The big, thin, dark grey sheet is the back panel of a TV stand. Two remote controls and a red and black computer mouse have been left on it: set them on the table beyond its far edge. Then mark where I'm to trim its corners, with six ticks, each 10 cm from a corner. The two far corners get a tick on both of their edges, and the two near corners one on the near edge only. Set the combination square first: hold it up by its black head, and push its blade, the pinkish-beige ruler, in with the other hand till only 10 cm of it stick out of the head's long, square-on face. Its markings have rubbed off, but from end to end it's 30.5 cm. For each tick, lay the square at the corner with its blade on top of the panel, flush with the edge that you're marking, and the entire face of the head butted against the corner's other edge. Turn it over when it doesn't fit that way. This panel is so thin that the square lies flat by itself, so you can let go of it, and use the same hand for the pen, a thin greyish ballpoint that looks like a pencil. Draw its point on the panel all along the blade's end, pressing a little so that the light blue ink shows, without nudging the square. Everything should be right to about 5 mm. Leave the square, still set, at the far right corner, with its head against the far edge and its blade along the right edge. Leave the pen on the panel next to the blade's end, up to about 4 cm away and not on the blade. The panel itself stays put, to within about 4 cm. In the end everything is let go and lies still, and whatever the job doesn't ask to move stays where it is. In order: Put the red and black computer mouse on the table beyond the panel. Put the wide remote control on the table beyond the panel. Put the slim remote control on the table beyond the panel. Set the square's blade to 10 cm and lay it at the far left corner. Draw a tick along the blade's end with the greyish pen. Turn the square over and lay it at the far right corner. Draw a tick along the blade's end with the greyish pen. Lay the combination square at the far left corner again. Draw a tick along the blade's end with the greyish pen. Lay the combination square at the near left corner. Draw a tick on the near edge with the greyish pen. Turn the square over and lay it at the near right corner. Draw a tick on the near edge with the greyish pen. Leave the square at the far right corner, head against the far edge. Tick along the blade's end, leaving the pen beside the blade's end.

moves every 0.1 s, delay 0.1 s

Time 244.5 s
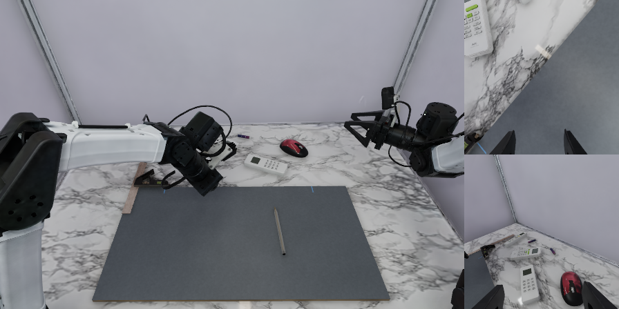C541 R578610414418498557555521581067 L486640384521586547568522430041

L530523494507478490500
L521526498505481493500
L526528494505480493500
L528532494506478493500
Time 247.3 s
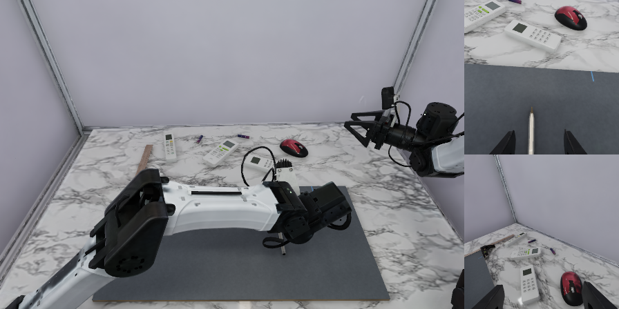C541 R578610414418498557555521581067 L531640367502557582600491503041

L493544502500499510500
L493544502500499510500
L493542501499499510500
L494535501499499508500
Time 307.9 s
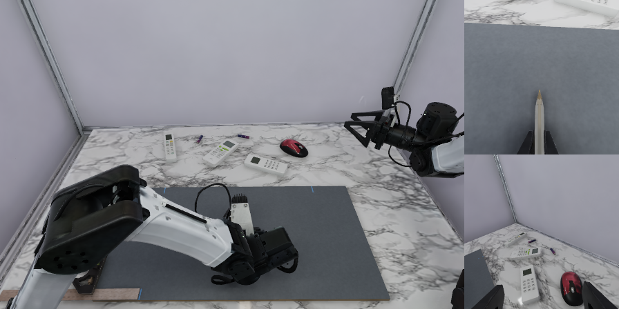C541 R578610414418498557555521581067 L505656356498557582600496506007

L493507492499501504493
L494506492499501504493
L495504495499500503493
L496503497
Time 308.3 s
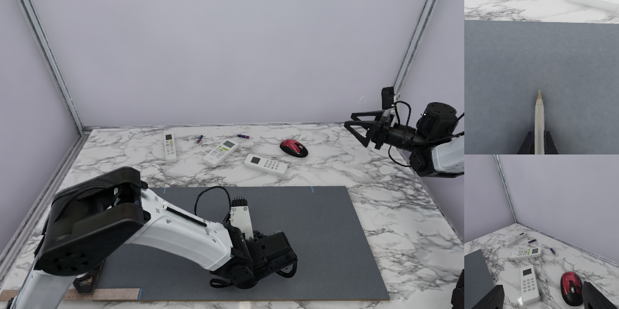C541 R578610414418498557555521581067 L504657354497557582600498504007

L496502499
L497501500
hold
hold
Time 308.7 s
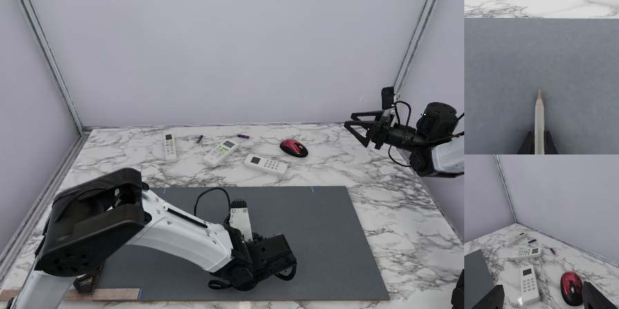C541 R578610414418498557555521581067 L504658354496557582600500505007

hold
L501499501501500500517
L501499501501500500517
L499489501500500500515
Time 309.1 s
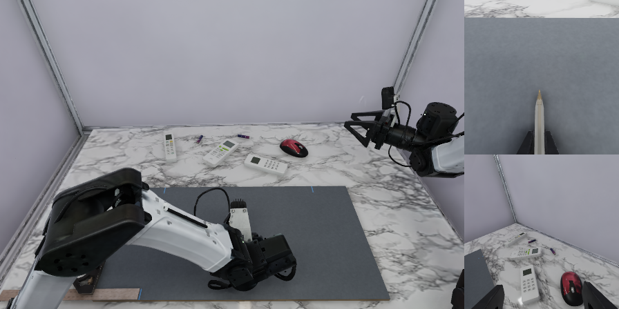C541 R578610414418498557555521581067 L503658354496557582600500505015

L497480501498500499500
L485466498492501499535
L475451495487501498535
L464453492483502496523
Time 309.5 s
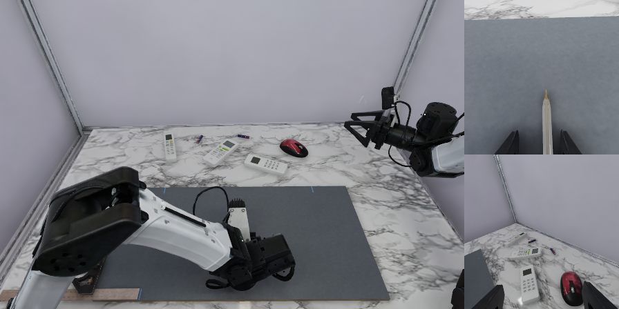C541 R578610414418498557555521581067 L501655353494559581600503505046

L456467492481501497500
L452489490480502500500
L453504487479504502500
L455506486479505501500
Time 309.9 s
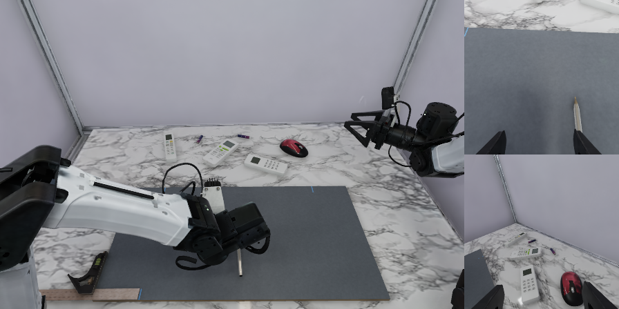C541 R578610414418498557555521581067 L488644352495569573600500507057

L456502486480505499500
L458498487480505497500
L458499486480505497500
L458501485480505497500
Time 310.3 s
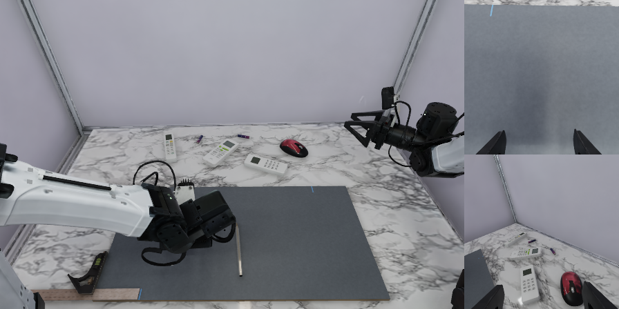C541 R578610414418498557555521581067 L473645350494579561600502507057

L458502483479506498500
L458503483479506498500
L459502482479507498500
L473502484484507498500
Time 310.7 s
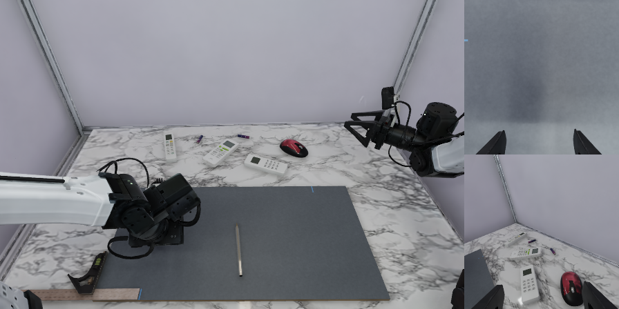C541 R578610414418498557555521581067 L458644347494588547600502508057

L473502483484507497500
L471503483483507497500
L461503483481506497500
L473501485485506496500
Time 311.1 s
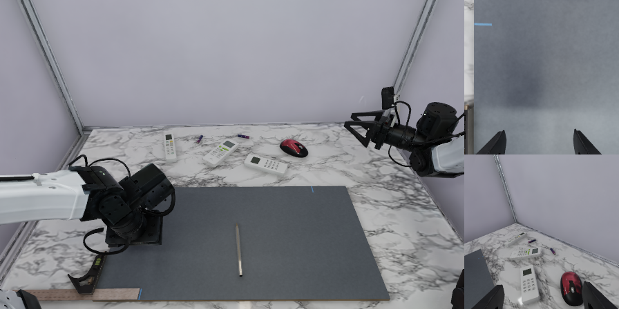C541 R578610414418498557555521581067 L445645345494594533600503508057

L475501483485508496500
L473502482484508496500
L464502482483507496500
L474501484486507495500
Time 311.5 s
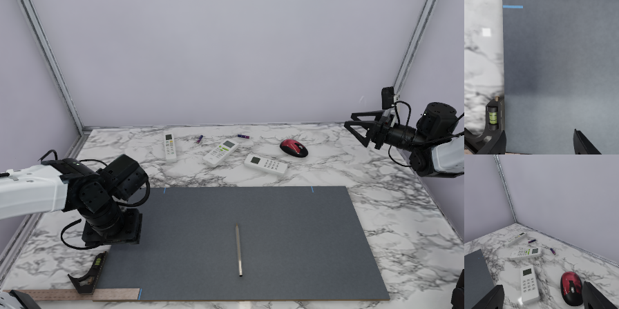C541 R578610414418498557555521581067 L433645343494597521600504508057

L481504483487508495500
L486507484488509494500
L485508486488507494500
L487508488489506494500
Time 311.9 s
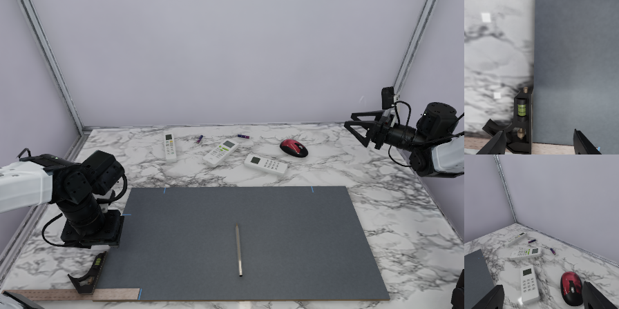C541 R578610414418498557555521581067 L425646340495599511600505506057

L492506490491506494500
L495506490492506494500
L498507491493505494500
L501509492494505494500
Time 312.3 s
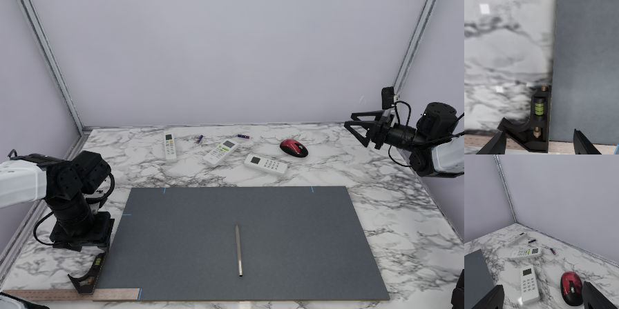C541 R578610414418498557555521581067 L421647339495600506600505504057

L502510493495504494500
L503510494496503494500
L503509496497502494500
L505506498498502494500
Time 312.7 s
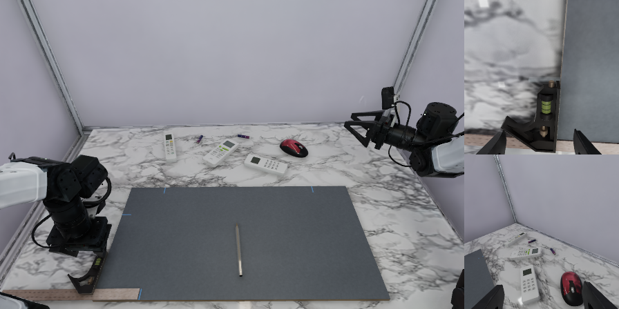C541 R578610414418498557555521581067 L419650337494600501600506502057

L507504500499502493500
L508502501500502493500
L508502501500502493500
L508502501500502494500
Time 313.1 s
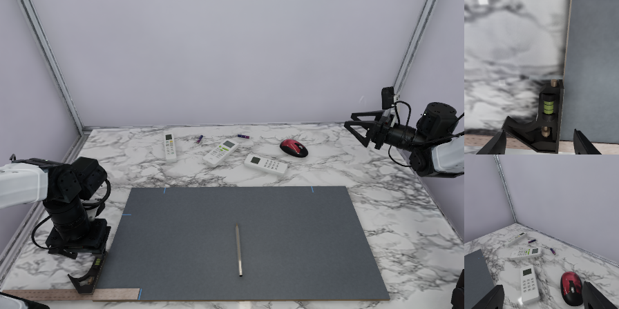C541 R578610414418498557555521581067 L419650337494600501600506501057

L508502501500502494500
L507501501500501494500
L505501501500501496500
L503500500
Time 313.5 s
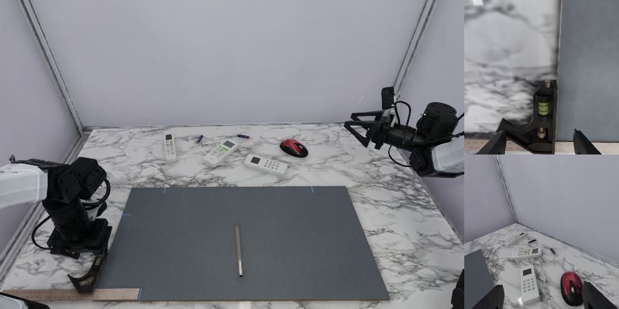C541 R578610414418498557555521581067 L420651337498600501600502500057

hold
hold
hold
hold
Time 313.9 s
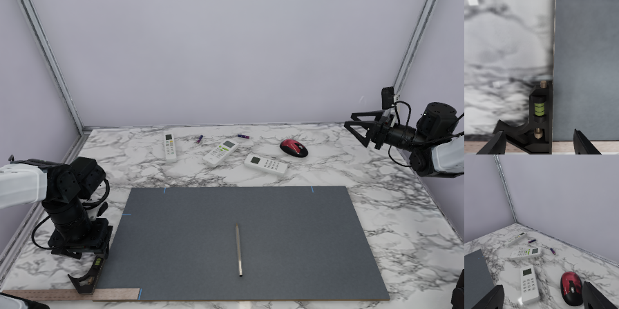C541 R578610414418498557555521581067 L421651337500600501600500500057

L500503500
L499507500
L499512500
L499514501
L500513503
L500511504
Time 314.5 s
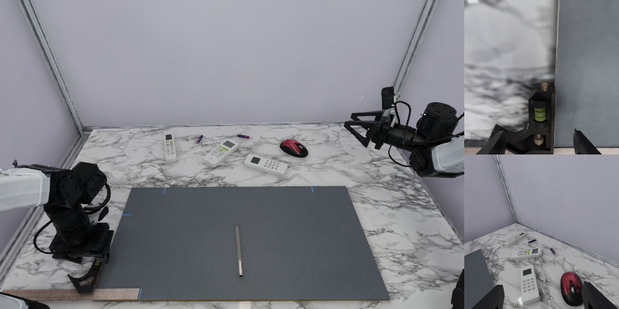C541 R578610414418498557555521581067 L420655336500600499600500500057

L500509505
L500509504
L500508503
L500507503
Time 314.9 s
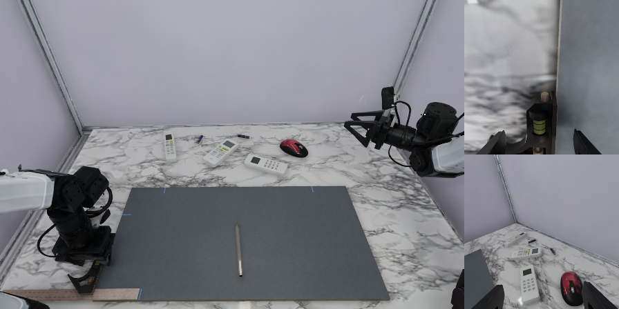C541 R578610414418498557555521581067 L420658336500600500600500500057

L500507503
L500505503
L500503502
L500501502
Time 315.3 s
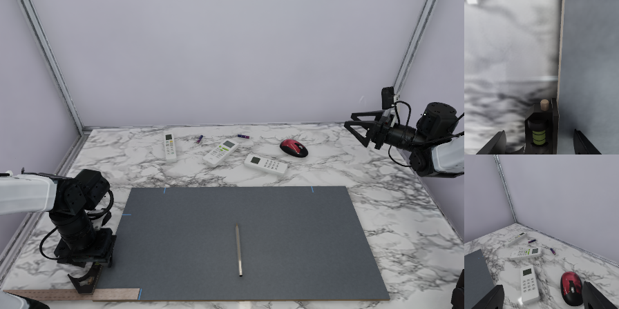C541 R578610414418498557555521581067 L420659337500600500600500500057

hold
hold
hold
hold
L499500500500501500460
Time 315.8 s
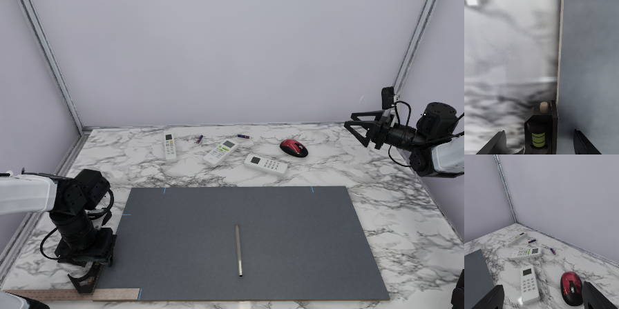C541 R578610414418498557555521581067 L421659337500600501600500500057

L500500500500501500460
L499498500500501500460
L497495500500500500473
L495489500500500500473
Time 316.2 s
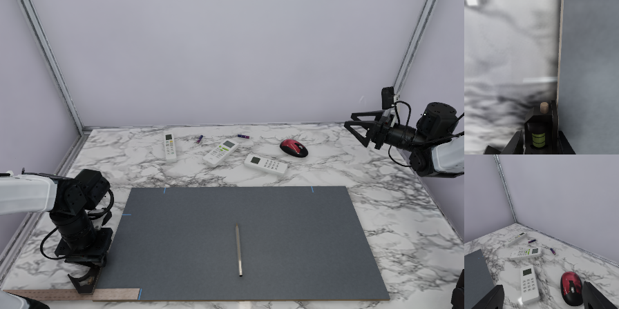C541 R578610414418498557555521581067 L420660337500600501600500500027

L493483500500500500473
L494479501
L494476501
L496477501
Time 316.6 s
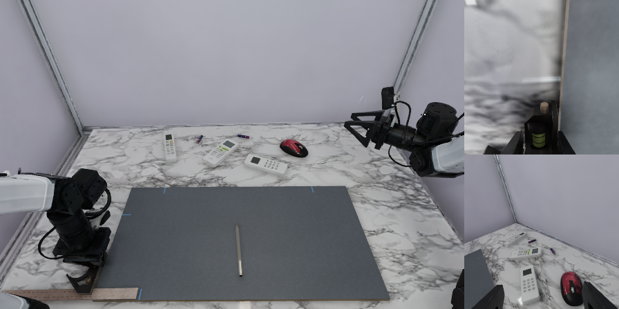C541 R578610414418498557555521581067 L420659336501600500600499500027

L497479503
L498482503
L498483503
L498483503
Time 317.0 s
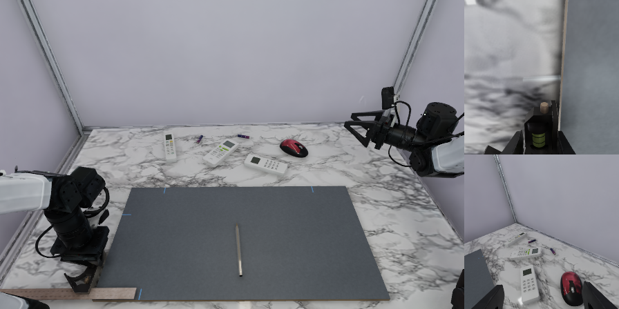C541 R578610414418498557555521581067 L419658336501600500600499499027

L498483504
L498485504
L498491501
L498497497
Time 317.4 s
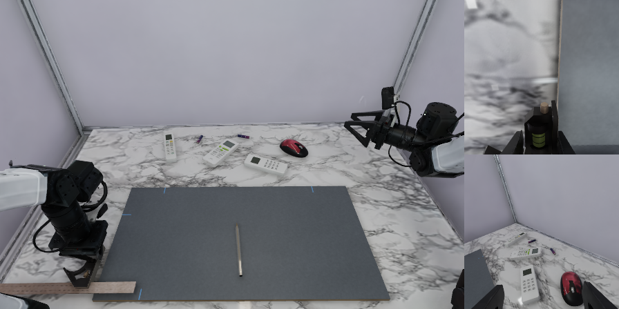C541 R578610414418498557555521581067 L419653338501600503600499500027

L498501495
L498501497
hold
L499501502
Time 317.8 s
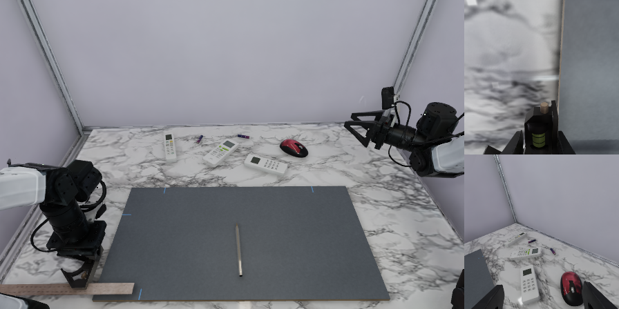C541 R578610414418498557555521581067 L419653337501600500600499500027

L500501502
hold
hold
hold
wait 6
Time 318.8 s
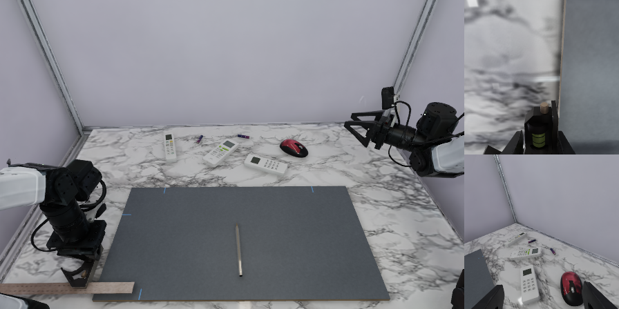C541 R578610414418498557555521581067 L419653338501600502600499500027

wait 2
L503492499500501500490
L505482500
L515472504502503497490
L525463508505505494490
L530461509506505492490
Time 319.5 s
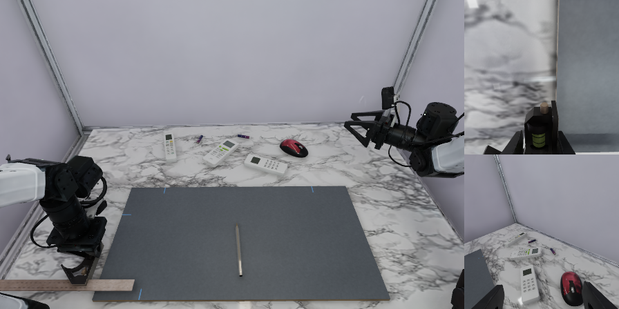C541 R578610414418498557555521581067 L420650339501600502600499498027

L532460507507506490490
L531459504506506488490
L531457504507507487490
L533455506508508485490
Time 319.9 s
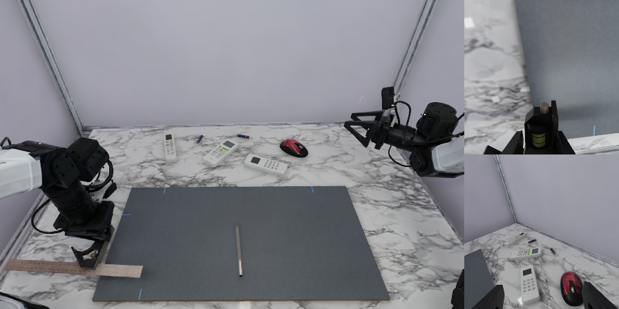C541 R578610414418498557555521581067 L428639342507599510599494490027

L536454508510510484490
L535458508510510484490
L538458509512512482490
L542457512514514480490
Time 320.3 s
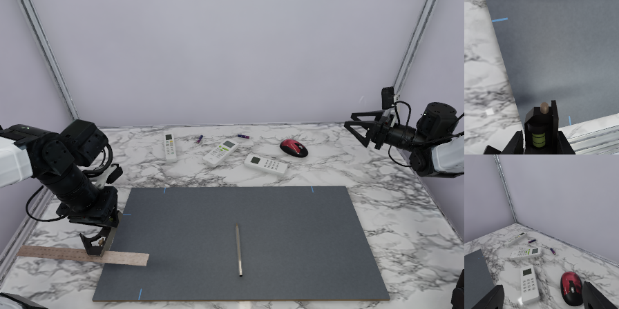C541 R578610414418498557555521581067 L435629344517597515597485483027

L537463511513513482490
L542461515515514480490
L547459519518515477490
L554455523521517474490
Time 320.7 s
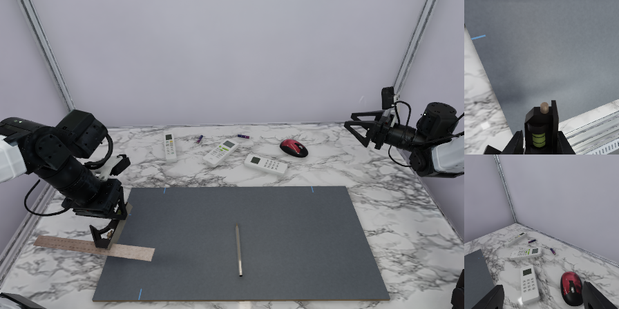C541 R578610414418498557555521581067 L441623344529594518593477472027

L560450527524519471490
L551453525522516475490
L552451526523516474490
L554450526524517472490
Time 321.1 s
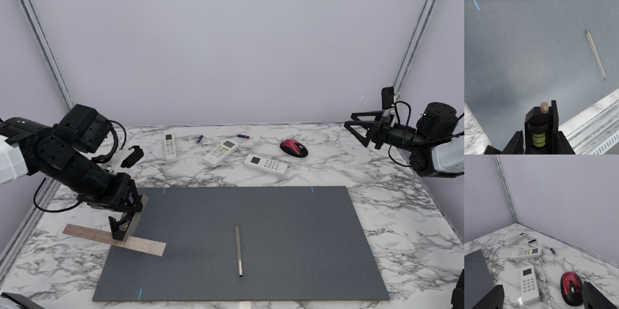C541 R578610414418498557555521581067 L450620348542588523586469460027

L560449527526519470490
L553453524523517473490
L555455524524518472490
L556459523524519471490
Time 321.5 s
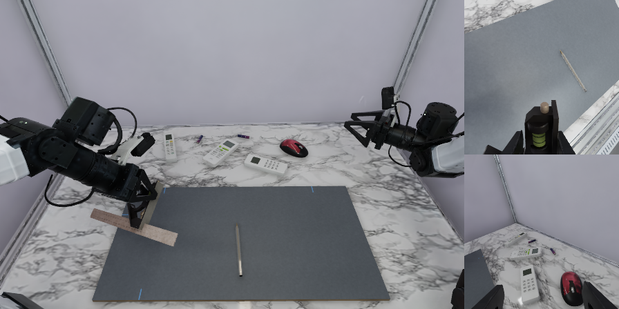C541 R578610414418498557555521581067 L458615351555579528578464449027

L561460523525521469490
R489500496500498500500 L565459523527523467490
R489500496 L555456520525520471490
R480500493500495500500 L556451520527520469490
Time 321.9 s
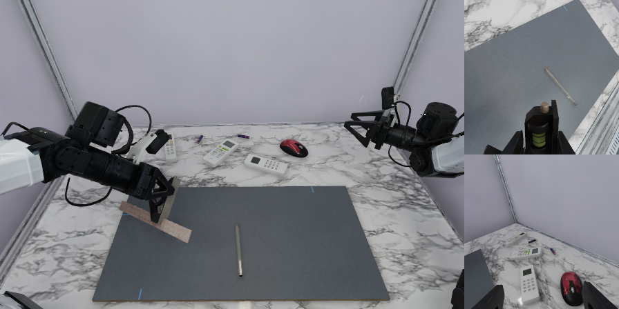C541 R577610414418498557555521581067 L468617356568568527566459437027

R469499489500492500500 L553449518528520469490
R458499484500489500500 L555450517528521468490
R454498482500488500500 L553450514528521469490
R455498480500488500500 L550444511529521469490
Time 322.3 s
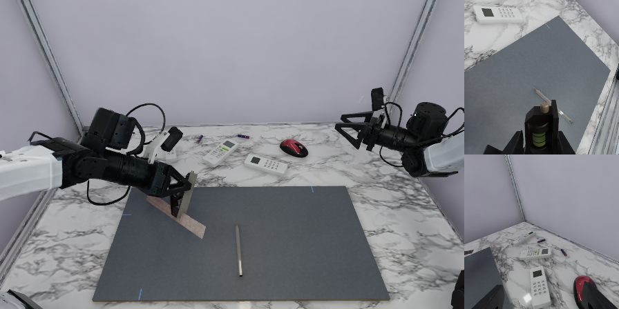C541 R566610410413498549547521586067 L477618361578557526556457429027

R471498486500493500500 L541440507527518472490
R471497485500492500500 L540434505528518471490
R469497483500492500500 L540432504529519470490
R461496477500489500500 L543434504530520469490
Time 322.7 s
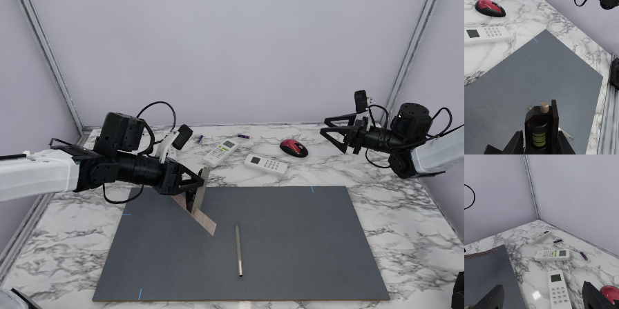C541 R557610406409498541540521589067 L483616364585547526546459422027

R456496473500488500500 L543435502531521469490
R458495473500488500500 L541434500531521468490
R473495481500492500500 L533433496529519471490
R475495480500492500500 L533431496530519471490
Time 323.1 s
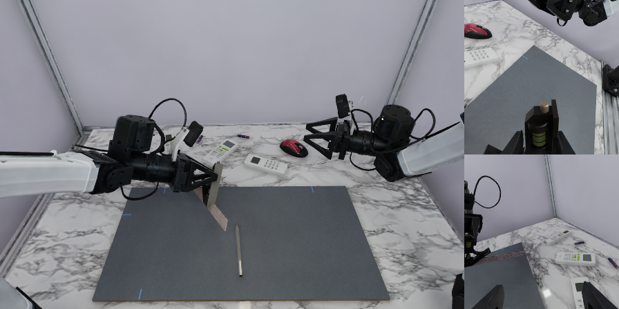C541 R545610399405498530529521593067 L490616367591536522537461416027

R473494477500492500500 L533431495531520470490
R477494480500493500500 L529433494529518473490
R472493476500492500500 L530432494530518472490
R484494484500495500500 L523427492529516474490
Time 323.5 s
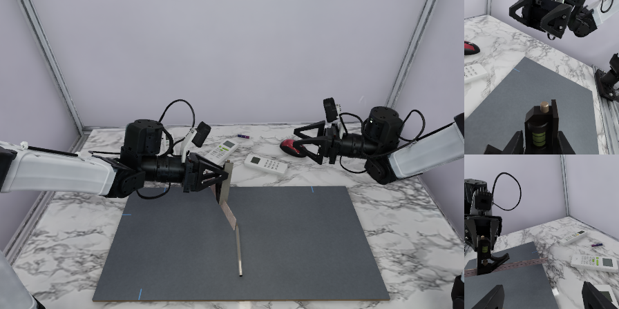C541 R536610393402498521520521596067 L496618369595527517527461412027

R491494490500497500500 L520422492530514475490
R496495494 L515422491528513477490
R498495496 L513423491527512478490
R499494496 L512425491527511479490
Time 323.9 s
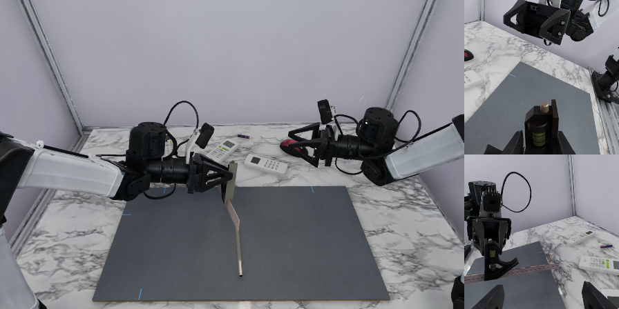C541 R534610392402498519519521596067 L498617369596522515522463410027

R498494496 L512427491526511480490
R487494486501496500500 L516438495525511480490
R476496476501492500500 L518454498523511481490
R468499470500489500500 L519472502521510483490
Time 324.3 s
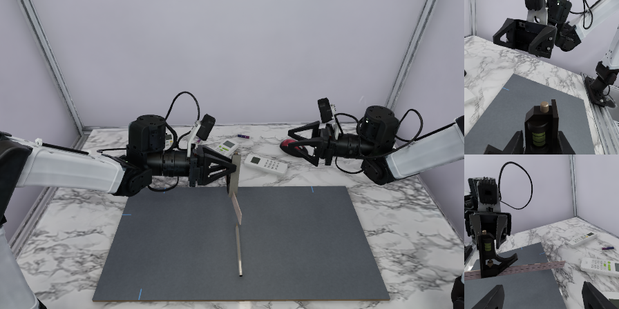C541 R532608390402498517517520596067 L501609369598514510514468406027

R468501469499489499500 L513485504516506487490
R474502473499491499500 L506488503514503489490
R479501477499493499500 L502480501514501490490
R484499481500494500500 L500472499516501489490
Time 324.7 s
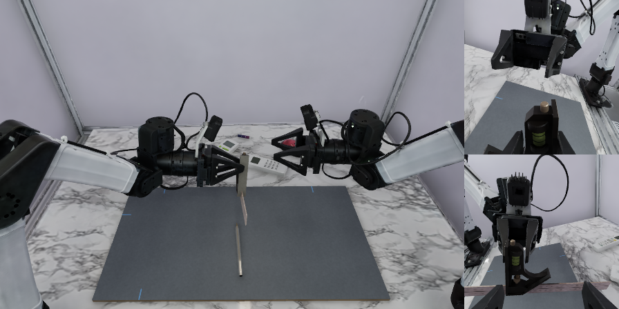C541 R521608379400499505504521598067 L505612370599510504507469405027

R487499485501495500500 L500471500516501489490
R492500490501497500500 L500473500515500490490
R493500492500497500500 L500474500514500490490
R494500493 L500475501514500490490
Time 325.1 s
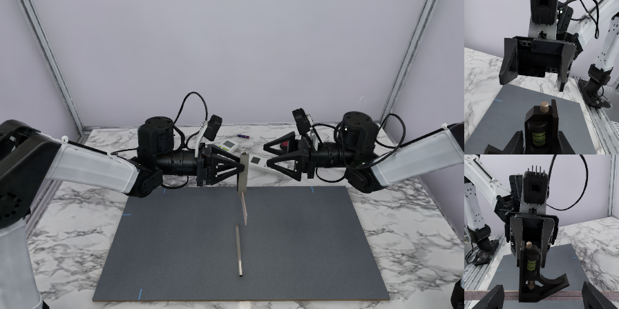C541 R518608375400499500500521598067 L505611369600508504506470405027

R494500492501498500500 L500475501514500490490
R493500492500497500500 L500478500513500491490
R494500492 L499482500511499493490
R494500492500498500500 L499486501509499494490
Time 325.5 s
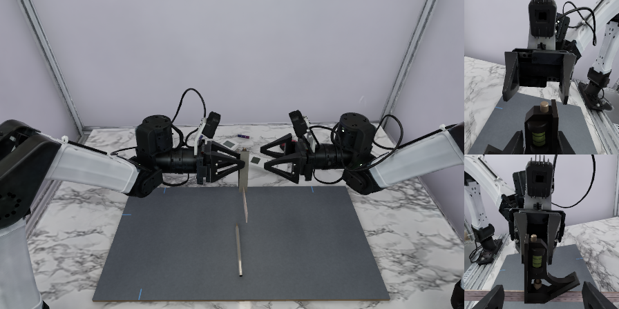C541 R516608372400499497497521598067 L506608369600504503504476403027

R495500494 L499489501507499496490
R497500496 L499492501506499497490
L499496501504499498490
L499498501502499499490
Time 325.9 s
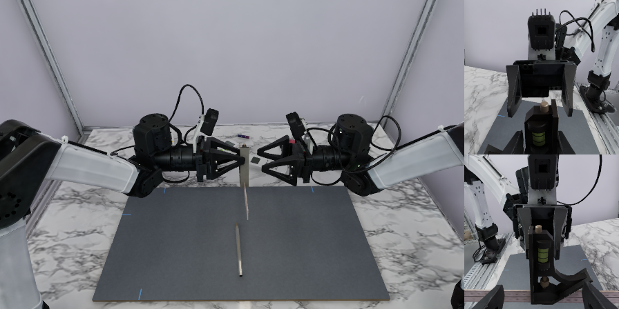C541 R515608371400498496495521598067 L506605369600501503503480402027

hold
L499502501
L499503501
L499503500
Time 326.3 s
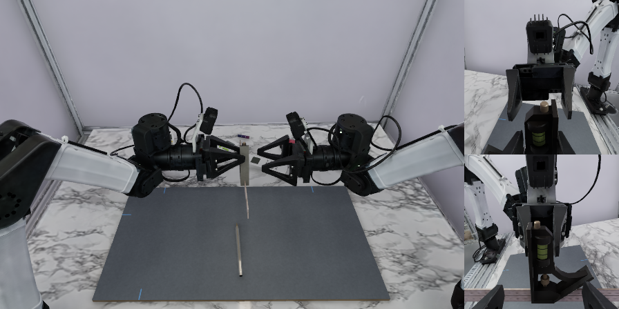C541 R515607371400498496495521598067 L506604369600499503503482402027

L500502500
hold
hold
hold
